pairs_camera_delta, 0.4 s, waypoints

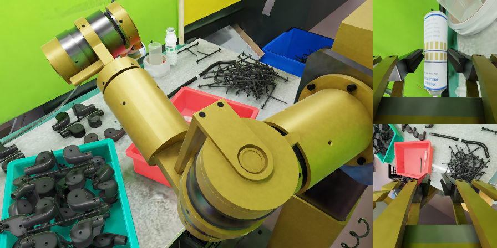R 238 -336 880, -29 86 42, 30 -34 89, 24. L -228 -262 1137, -24 -11 96, 45 87 21, 56. Camera 670, 1 -74 -67

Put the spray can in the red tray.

R: position x=+0 y=+0 z=+0 rotation rx=-0.3 ry=+0.2 rz=-0.3 grip=+1 | L: position x=+1 y=+6 z=-14 rotation rx=-1.5 ry=+1.3 rz=-1.5 grip=-11
